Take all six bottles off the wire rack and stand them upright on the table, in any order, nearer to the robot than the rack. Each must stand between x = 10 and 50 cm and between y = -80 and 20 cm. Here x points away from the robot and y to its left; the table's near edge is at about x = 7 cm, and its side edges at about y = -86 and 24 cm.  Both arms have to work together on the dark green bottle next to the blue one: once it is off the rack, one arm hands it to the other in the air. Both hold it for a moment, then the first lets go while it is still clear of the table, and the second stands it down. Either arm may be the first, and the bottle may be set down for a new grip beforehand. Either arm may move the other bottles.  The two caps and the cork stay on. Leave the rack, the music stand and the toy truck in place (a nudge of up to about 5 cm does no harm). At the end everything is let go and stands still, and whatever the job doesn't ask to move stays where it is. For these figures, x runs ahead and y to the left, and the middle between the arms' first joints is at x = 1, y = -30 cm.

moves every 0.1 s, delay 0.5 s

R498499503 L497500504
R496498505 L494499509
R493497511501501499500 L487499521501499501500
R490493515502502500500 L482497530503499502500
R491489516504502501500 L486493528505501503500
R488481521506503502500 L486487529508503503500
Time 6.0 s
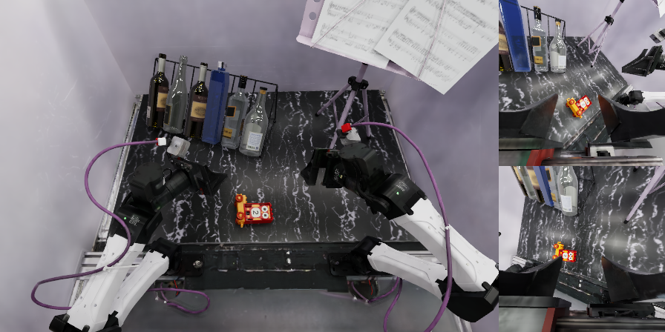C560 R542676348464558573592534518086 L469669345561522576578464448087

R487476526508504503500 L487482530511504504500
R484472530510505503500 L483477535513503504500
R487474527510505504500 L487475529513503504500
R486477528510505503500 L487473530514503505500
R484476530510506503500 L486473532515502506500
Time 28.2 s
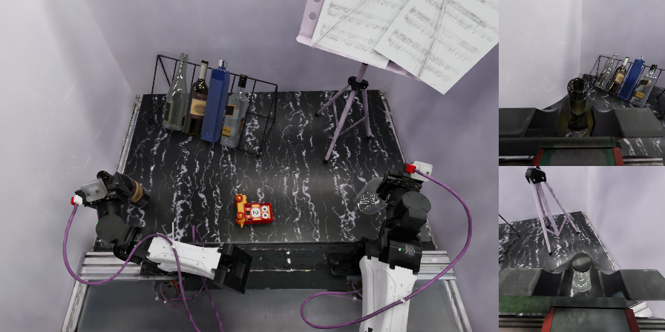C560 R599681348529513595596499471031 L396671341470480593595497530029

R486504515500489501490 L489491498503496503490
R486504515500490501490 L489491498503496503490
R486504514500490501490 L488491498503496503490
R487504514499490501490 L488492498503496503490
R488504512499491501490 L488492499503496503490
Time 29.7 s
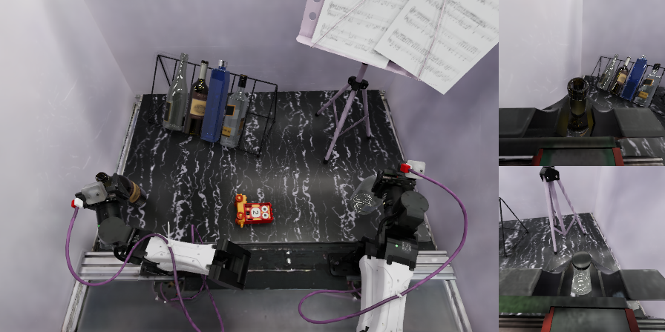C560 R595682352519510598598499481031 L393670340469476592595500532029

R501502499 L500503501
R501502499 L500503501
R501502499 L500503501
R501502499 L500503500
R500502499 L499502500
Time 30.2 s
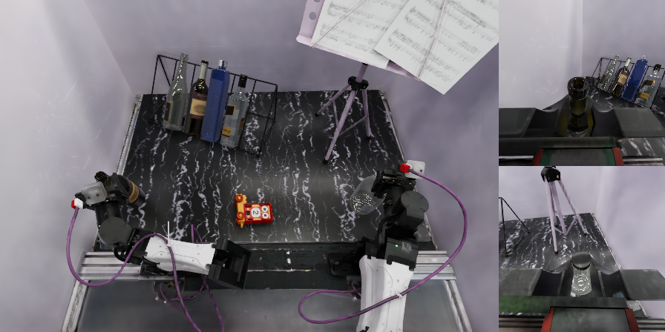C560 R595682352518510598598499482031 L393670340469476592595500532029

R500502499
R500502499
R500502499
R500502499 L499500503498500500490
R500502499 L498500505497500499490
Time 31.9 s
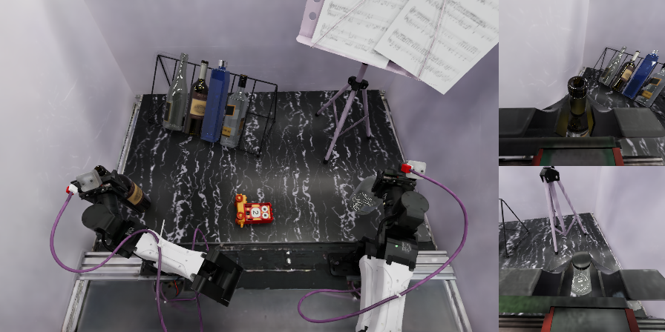C560 R595682352519510598598500481031 L388677346464493593593493535029

R501502500 L507480503501504507490
L508480503501505507490
L508480503501505507490
L508480503501506507490
L508481503502506507490
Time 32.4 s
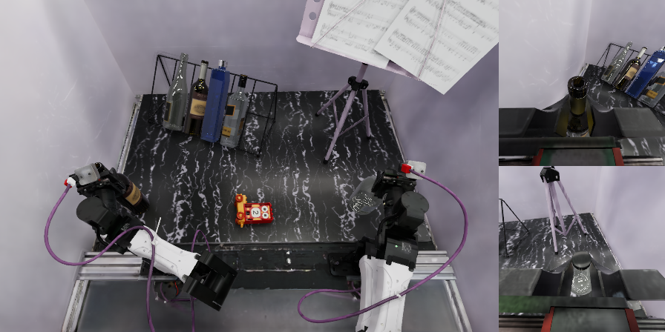C560 R595682352519510598598500481031 L387677348463497593593494537029

L508483503502505507490
L507489502502504505490
L505493501502503504490
L503494501501502503490
L501495501
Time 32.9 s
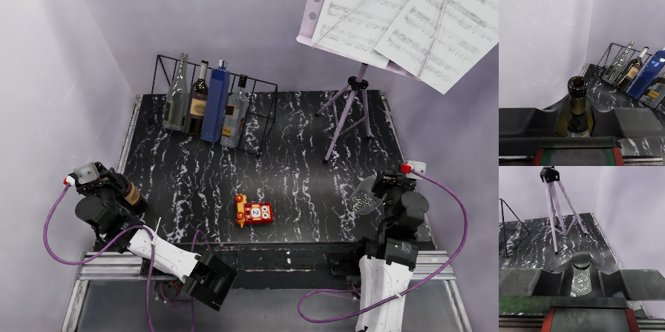C560 R595682352519510598598500481031 L387675348463497593593496537029

L499497500
L499498500
hold
hold
hold
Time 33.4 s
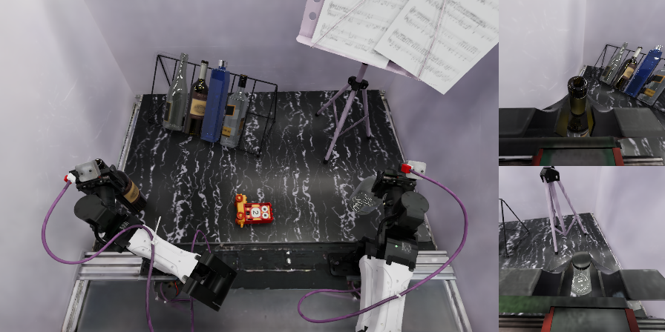C560 R595682352519510598598500481031 L389673349467495594594498533029

hold
R500502500499500500534 L499501500500499500535
R500501500500500500534 L499500499500499500535
R500501500500500500532 L499501499500499499532
L498517499497499493500
L496531501495499488500
L495533501494499487500
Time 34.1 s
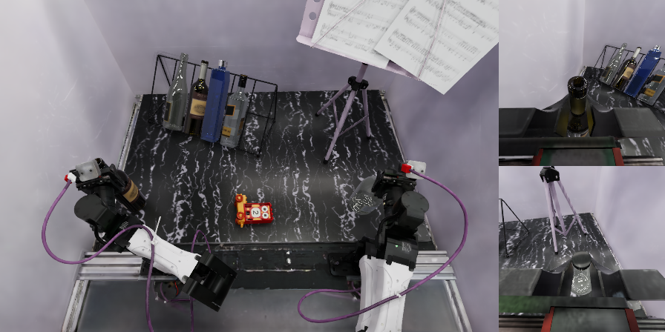C560 R595682352519510598598500481032 L389672349468494594595499532030

L496532500494499488500
R500495499 L497522500495499489500
R499490498 L499508498497499492500
R499475496500498499500 L500481497498500496500
R498461494501496500500 L502458495499501498500
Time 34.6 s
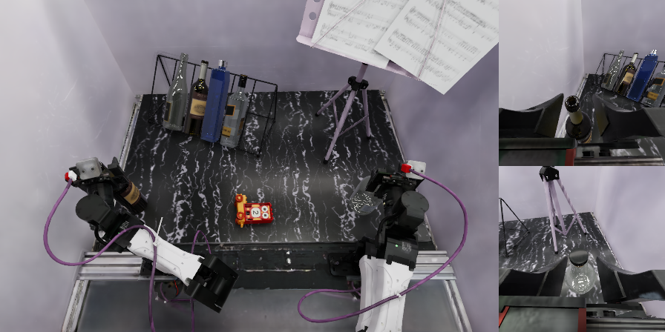C560 R595682352519511598598500481064 L390665348469486594594507532062

R498449492501493500500 L503431493499503500500
R495447490500489500500 L506420491499506501500
R483449493499483500500 L513425500497509499500
R470452498498477500500 L519435510496511497500
R459468503498475501500 L526459525495512496500
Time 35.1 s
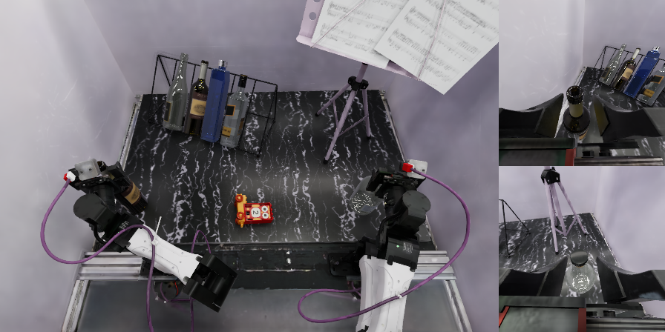C560 R596676351519510598598501481064 L388668348467495594594499533062

R458482504498477501500 L529478534495511496500
R462493503498482501500 L526491536495508497500
R467496503498486501500 L518495535495503498500
R473495504499490501500 L512491535497500500500
R479496506499493501500 L512490536498500502500
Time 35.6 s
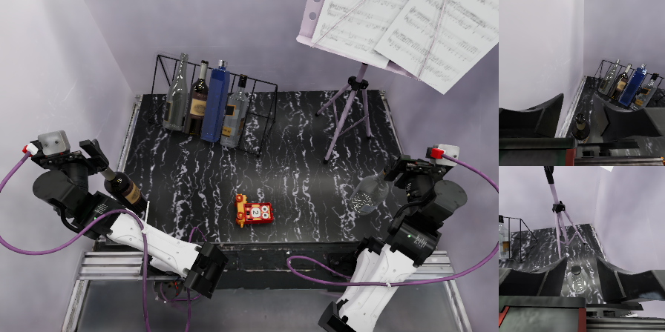C560 R595653348510507599600501490064 L390637350473494596596502527062

R487497506499497501500 L508488525500499503500
R487497507500497501500 L508488525501500504500
R483497508501495501500 L509489527501501504500
R477496509502492501500 L515487533502503504500
R482495509502494501500 L514484527504504504500
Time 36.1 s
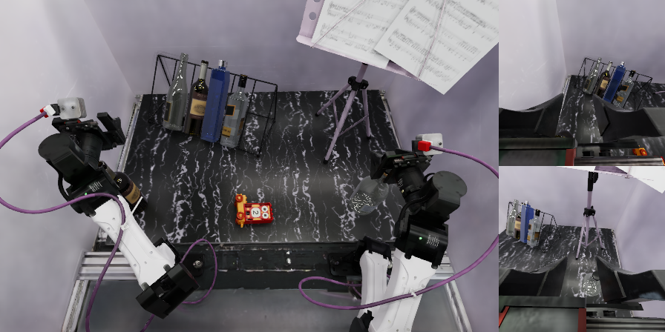C560 R579651350484508598599501516064 L401638367488504599599497512062

R481498511503494502507 L512485527505503504495
R479501513503493502507 L512484528506504504495
R471503513503490502505 L516485535506506504500
R477504512503492502500 L515483530506506504500
R477506513503492502506 L513484529507506504495
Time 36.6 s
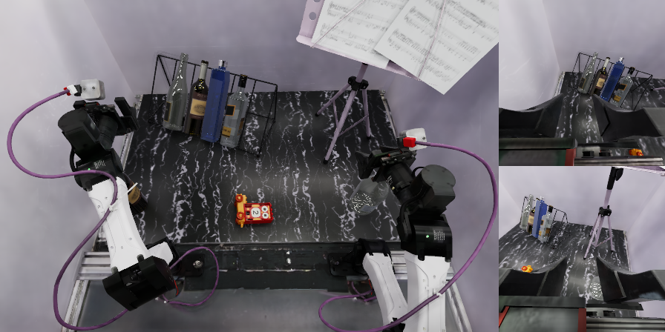C560 R570652351472510596596501528064 L407645381494513599600496507062

R477507513503491502506 L514483529508506504495
R472507513504488503505 L517484535508508504500
R475505511503489503500 L515482530508507504500
R473506510503488503506 L515484531507507503495
R470504508504486503506 L516484531508507503495
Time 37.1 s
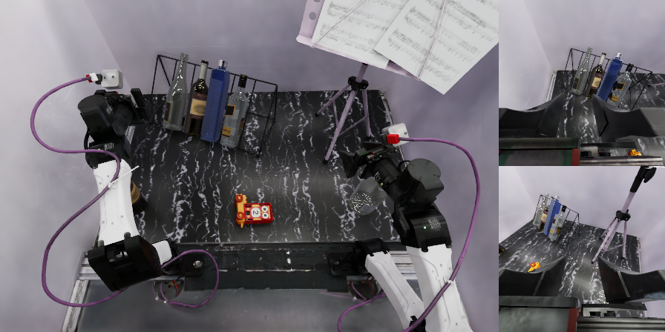C560 R561654354461509592592501539072 L411652392500519598600495501057

R465507508505484503500 L519485537508508503500
R470506506504486503500 L516485530508507503500
R470506506504486503500 L516487531507507502500
R470504505505485503500 L516486532508508502500
R466507506505483503500 L519485538509509502500
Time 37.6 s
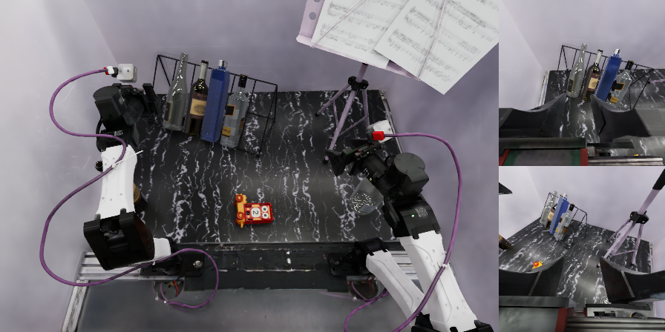C560 R554658359451508587587501549082 L417657404508522597600495493049

R471507504504485503500 L517485531508508502500
R469507504504485503500 L519488531507509501500
R468506503505484503500 L520487532508510501500
R464508503505483503500 L523488537508511501500
R470505501505486503500 L521488531508510501500
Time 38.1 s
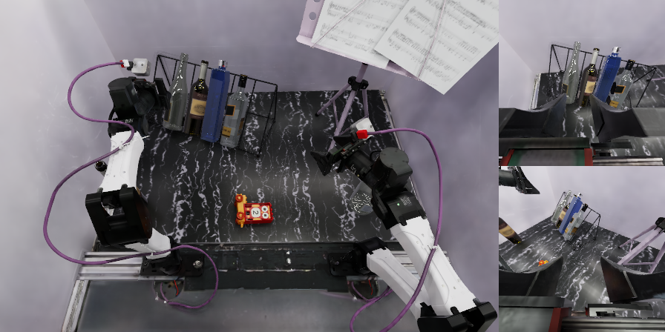C560 R544663363438507578578502562082 L422665416514525596599494487049

R470508502505486503500 L522491530507510500500
R468509502505485503500 L522489531508511500500
R465508503507483504500 L524489537508511500500
R470507501506486503500 L522487531508510500500
R472506499505487503500 L522490528507510500500
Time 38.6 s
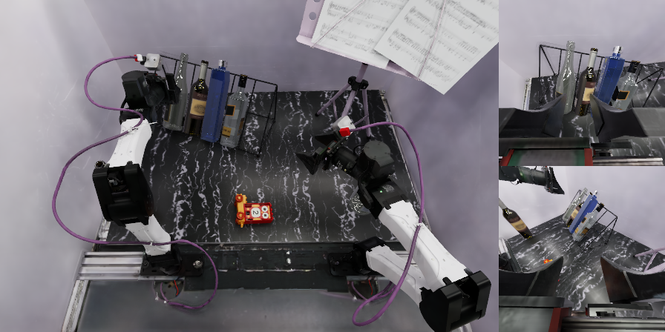C560 R532670367425508566566503575082 L427674429521528594598493480049

R475501498506488504500 L520488525507509500500
R475501498506489504500 L518484526508509500500
R478502499505490503500 L518485523508508500500
R481499497505491503500 L517485518507508500500
R485496497505492503500 L515483515507507500500
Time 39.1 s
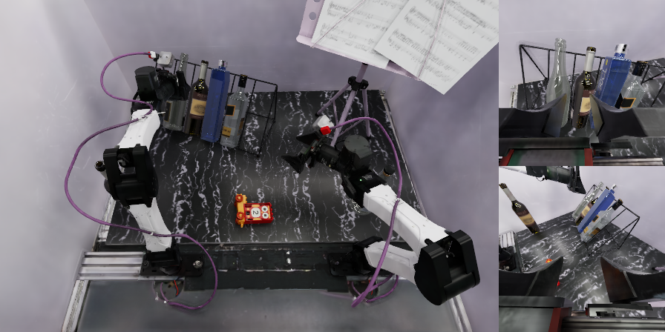C560 R523676370417508556556504583082 L432681439527530591596491475049

R487494497505493503500 L514480513508507500500
R488493497505494503500 L513479511508507500500
R488492497505494503500 L513481510507506500500
R488492497505495503500 L513481511507506500500
R488492498504495503500 L514481511507506500500
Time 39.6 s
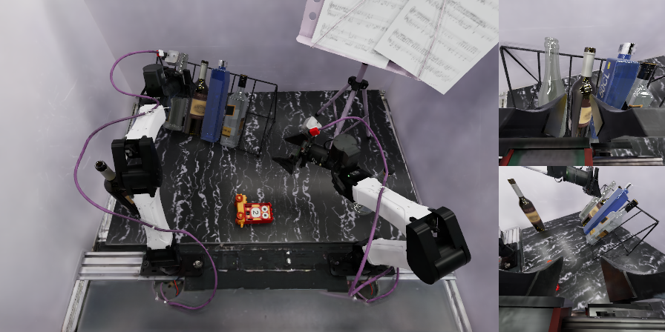C560 R516681372412506548548503588082 L435685447531530590595491471049

R490490498504495503500 L512480509507506500500
R492489497504496503500 L511479506507506500500
R494487497504497503500 L510478504507506500500
R495486497504497503500 L509476504507505500500
R495487497504497503500 L509476504507505500500
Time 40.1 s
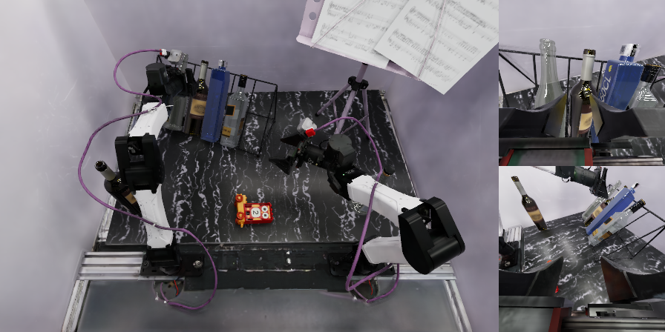C560 R513683372411506545545503589082 L436687450532530590595491469049

R495487497504497503500 L509477504507505500500
R496488497503498502500 L508480503506504500500
R497492498 L506487501504503500500
R499496498 L504493501503502500500
L501495500
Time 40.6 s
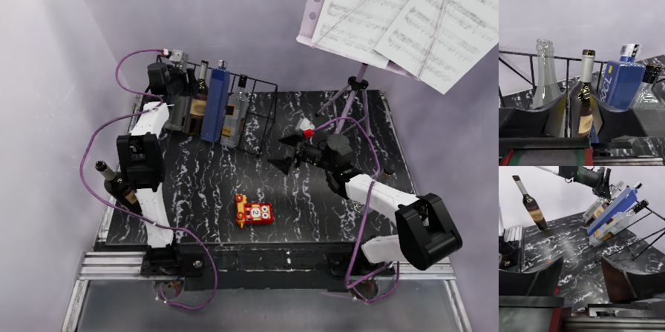C560 R512683372410505543543503590082 L437687451533529590594491468049

L499496500
L499498500
L498499500
hold
hold
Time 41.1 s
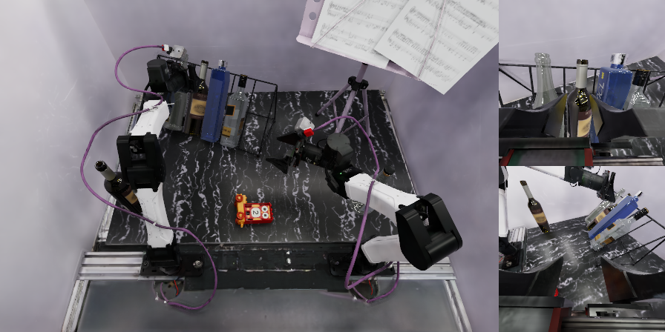C560 R511680371409502541541501591082 L439682452537525589593492464049

hold
R500503500
R500504500
R500504500
R500504501 L500501502
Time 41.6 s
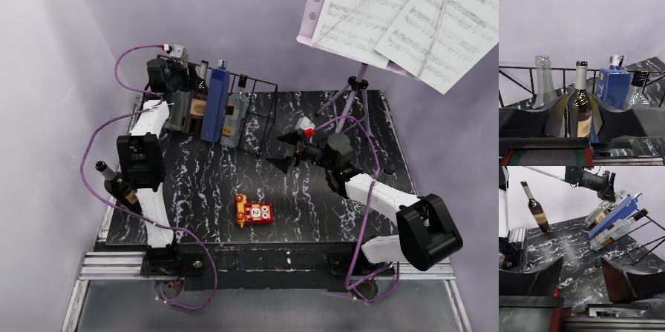C560 R511680371409501541541501591082 L439682452537524590593493463049

R500503501 L502502504
R500503501 L506503511
R500503501 L509506517499499501500
R500503501 L512511521
R500503501 L514519520496499501500
R500502501 L512523519494498501500
R500502501 L509523518494498502500
R500502501 L507522518494497501500
L506521516495497501500
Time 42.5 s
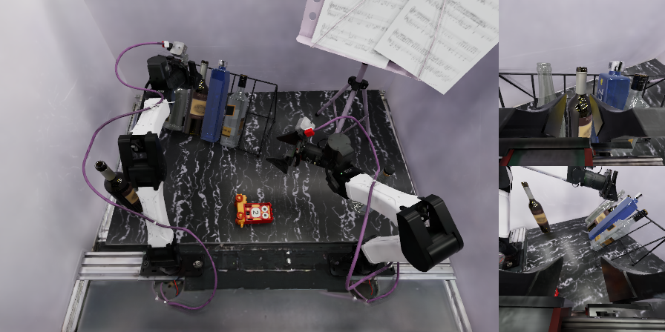C560 R511680371409502541541501591082 L441679456538521590592495462049

L505521514495497501500
L504521511495498501500
L503519508495498501500
L502517505495498500500
L501515503495498500500
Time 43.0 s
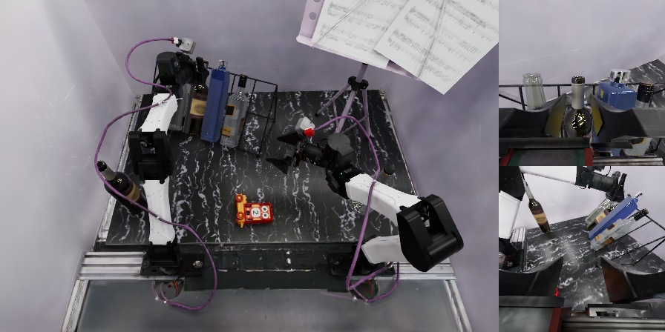C560 R511680371409502541541501591082 L446682463539522590592495462049

L501513502496498500500
L501513501496498500500
L501513501496498500500
L501513501496498500460
L501512501496498500460
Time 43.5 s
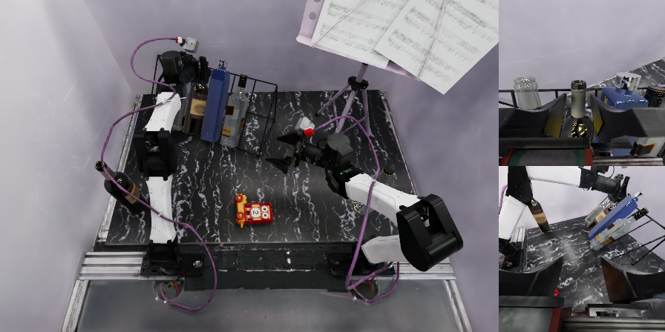C560 R511680371409502541541501591082 L447685466538523590592495462049

L500510500497499500464
L500508500497499500474
L500508500497499500474
L500508500498499500474
L500505499
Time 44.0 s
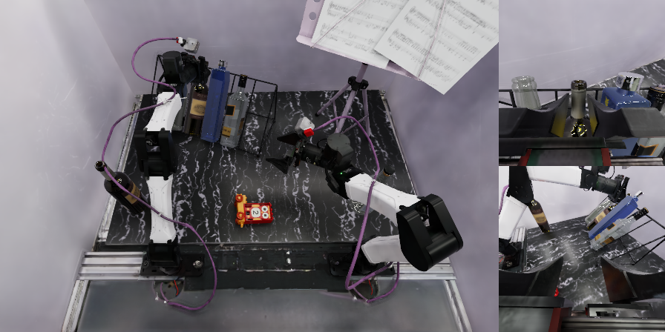C560 R511680371409502541541501591082 L447686467537524590593495463027

L499503498500499499490
L498493493502499499490
L496484488503499498490
L492468477502500499490
L489451466
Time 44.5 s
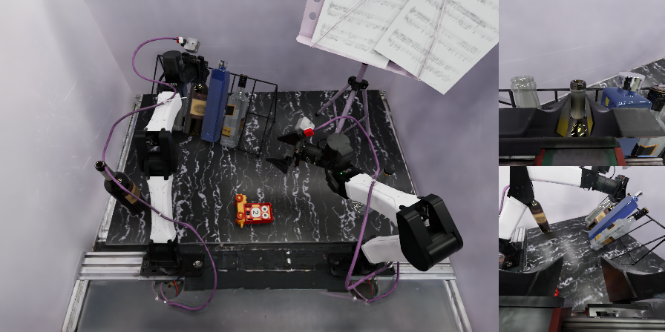C560 R511680371409502541541501591082 L447686467537525589593495463027

L486439455500501500490
L489443459
L487436455503502498490
L489437459508502496490
L490435458513503494490
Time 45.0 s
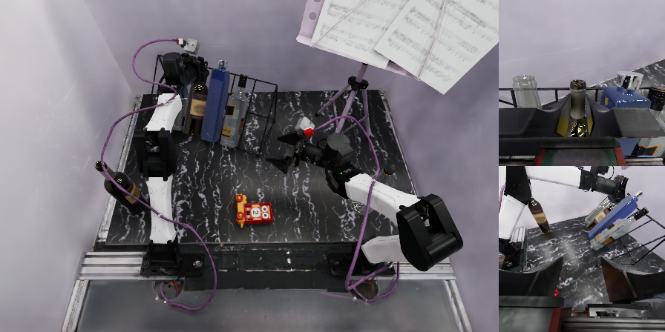C560 R511680371409502541541501591082 L447685465536523590593497464027

L490434458517503493490
L492434461520504492490
L492435461522504491490
L492435459523504491490
L491436456524505491490
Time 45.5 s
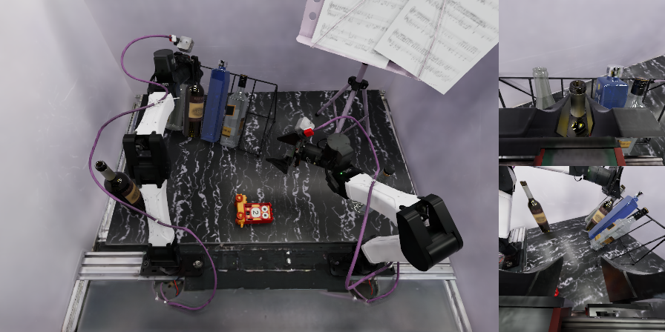C560 R511680371409502541541501591082 L442676453534527590594498465028

L491437453524505492490
L491440449522506493490
L491442445521507494490
L494444453519507495490
L499447451517512496490
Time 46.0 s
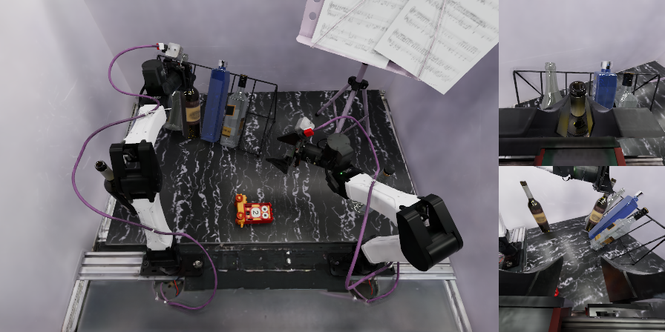C560 R511680371409502541541501591082 L438671442533515593594497467027

L504448448516516498490
L506449444516518500490
L520449445514522501490
L534448449514525502490
L532445460516521503490
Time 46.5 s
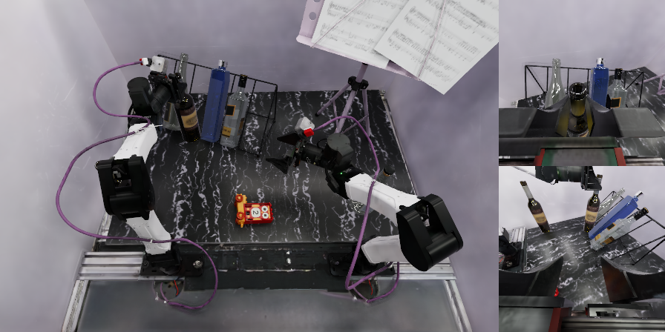C560 R511680371409502541541501591082 L433668429535506593594493465027

L528446464516518503490
L534449465516518503490
L544452465515519503490
L552453463515521502490
L555454462516520502490
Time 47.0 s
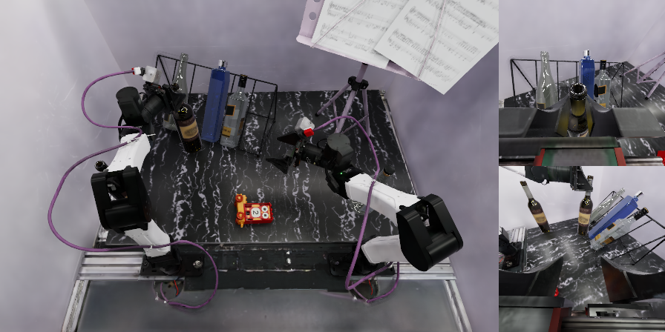C560 R511680371409502541541501591082 L436668417551506586586488450027

L553455462516519502490
L549455464516516501490
L547455464516515501490
L546455463517513500490
L543456464517512500490
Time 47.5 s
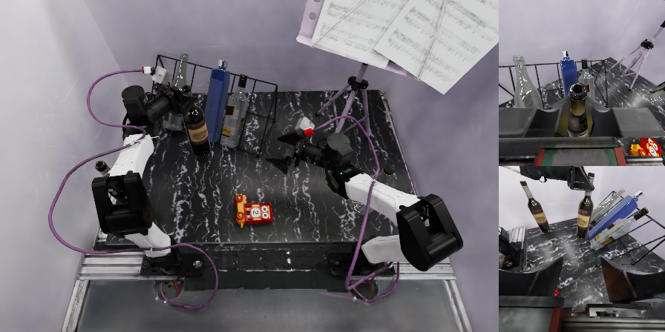C560 R511680371409502541541501591082 L452666411566506575575488435027

L541457464517509499490
L539456466517506499490
L536456467516503498490
L522455474517502498490
L516455476517500498490
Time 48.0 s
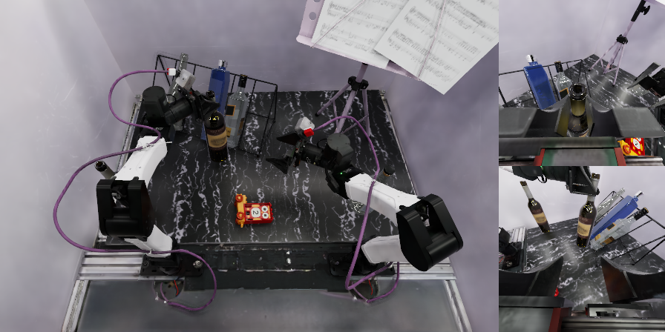C560 R511680371409502541541501591082 L472665402578506562563487423027

L512456478517499497490
L512457478517498497490
L514456477517500497490
L511454478517501496490
L506453482518500496490
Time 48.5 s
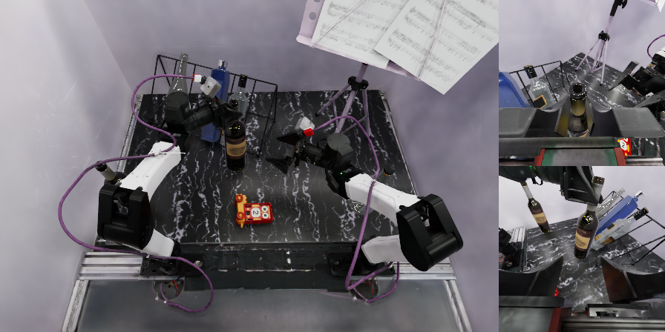C560 R511680371409502541541501591082 L486665395582507557558488419027

L502453484518499495490
L502453484518500495490
L502452483518501495490
L503451483518501495490
L502451483519501495490
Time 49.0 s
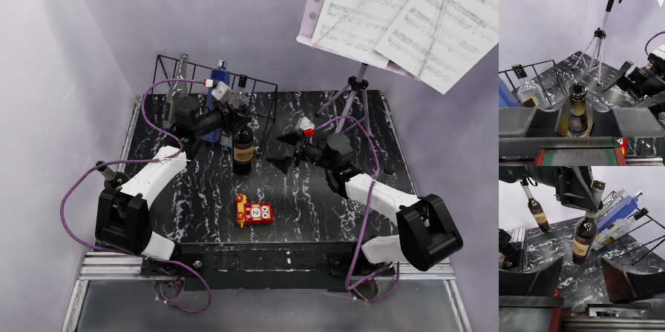C560 R511680371409502541541501591082 L492666391581509558559488420027

L500450485519501494490
L497450487519501494490
L495450489518501494490
L495450489518501494490
L495450488518502493490
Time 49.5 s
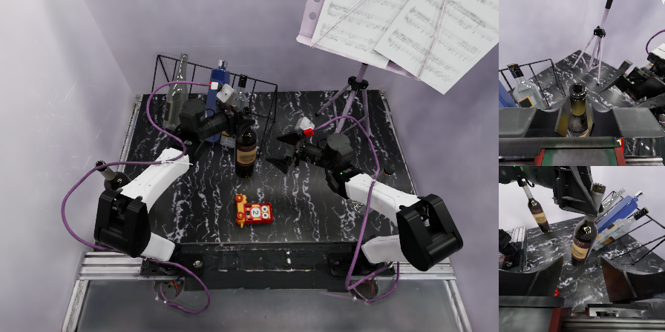C560 R511680371409502541541501591082 L495666389580511559560489421027

L496449488519502493490
L496450489518502493490
L497455492517502494490
L499465496514502495490
L501478499510502497490
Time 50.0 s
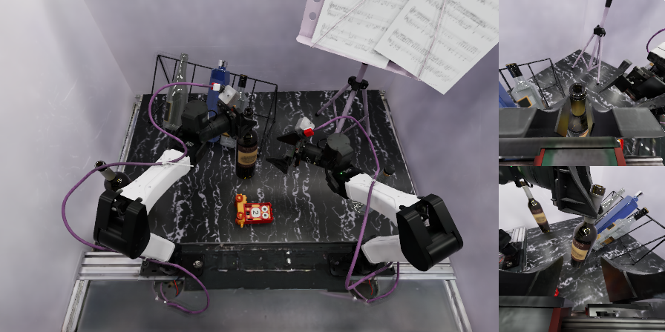C560 R511680371409502541541501591082 L495667389579511560561489422027

L502488502507501498490
L501493503504500499490
L500496504503500499490
L500499503
L500501503
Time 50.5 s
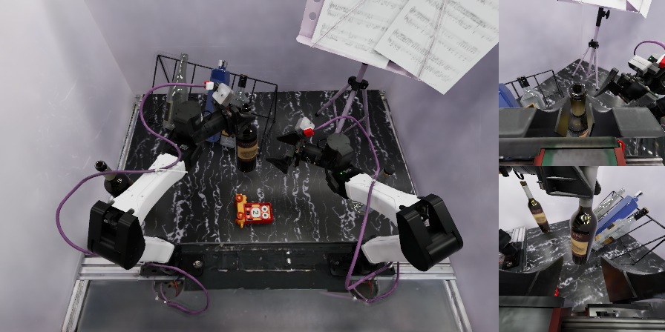C560 R511680371409502541541501591082 L495656385581500559559496420027

L499503504
L499505504
L499505503
L499504503
L500503502
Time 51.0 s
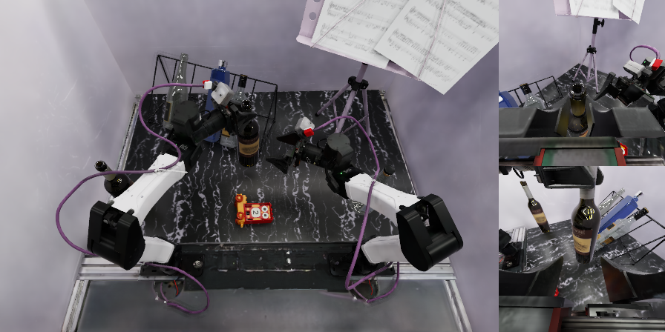C560 R511680371409502541541501591082 L495653385581496558558499419027

hold
hold
hold
hold
hold
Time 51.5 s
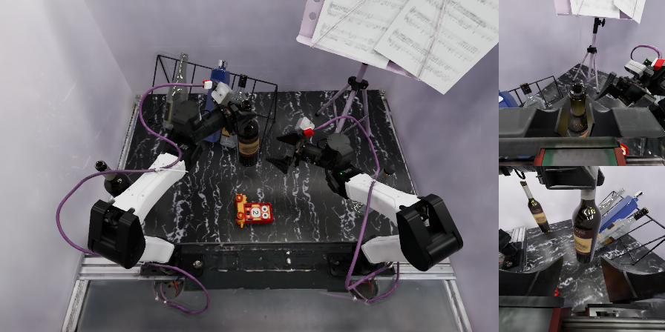C560 R511680371409502541541501591082 L495654386581496559559499419027

R497500503
R493500506
R482501514501500499500
R473498522502500498500
R465492527503501498500
R463491527504502498500
R465492524504502498500
R467497522502503498500
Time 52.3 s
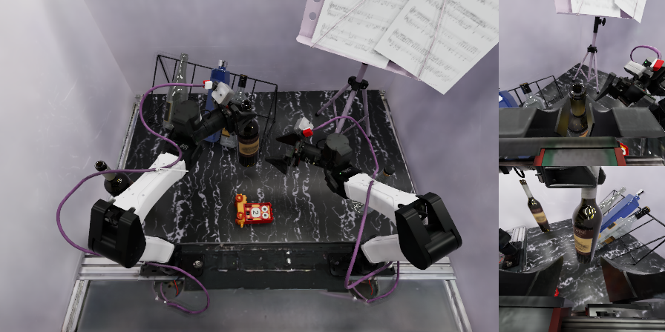C560 R508683372408504540540503592082 L495654386581497559559499419027

R473499520501503498500
R476499516
R482499510
R488498508
R493498505
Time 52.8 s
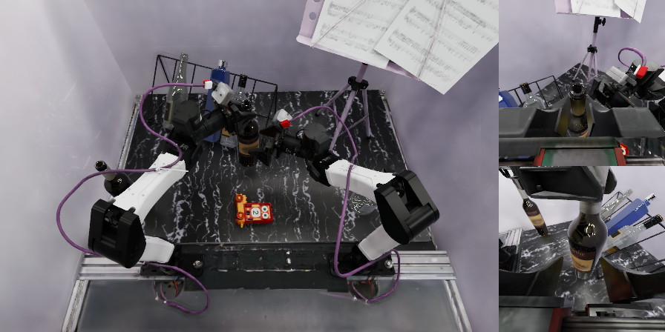C560 R494682380408504539539500592082 L495654386581497559559499419027

R496498504
R498498503
R499498503
R499498503500501499460
R499498503500501499460
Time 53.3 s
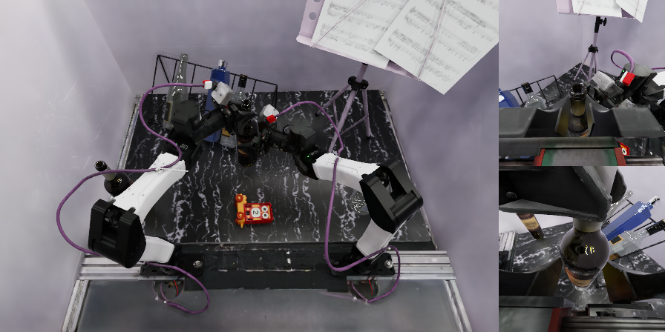C560 R488682384409504540540499592082 L495654386581497559559499419027

R498498500500499499460
R498498499500499500460
R498498499501499500460
R498498499
R498498499
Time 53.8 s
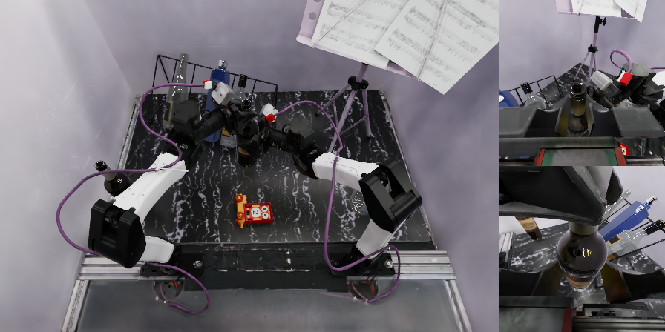C560 R488682385409505542542499591074 L495654386581497559559499419027

R498498499
R499498499
R499498499
R499498499
R499498499
R499498500
R499498500 L500499499500500500526
R499498499 L500499499500500500526
R499498500 L500499499500500500524
R502489502502500503490 L499507499496500501500
R504482503504501504490 L502510498495501502500
R503481503504501504490 L502510498495501502500
